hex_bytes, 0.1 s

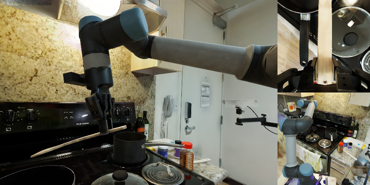R -86 89 387, 21 98 -8, 19 4 98, 23. Camera 400, 0 -2 100, 100 -4 0

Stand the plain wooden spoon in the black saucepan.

7FE7BD80B7FE7F6807FFF
